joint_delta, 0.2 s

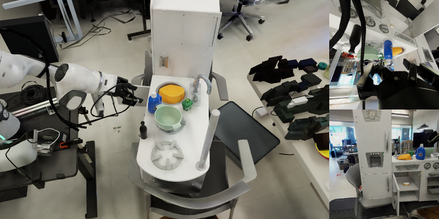R joints -67 29 53 -129 -39 189 0, 682 -77 393, 73 18 -66, -24 97 0, 75. Camera 677 -799 1190, 10 61 -78, 99 -16 1

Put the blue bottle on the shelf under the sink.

R500506497507499505499500
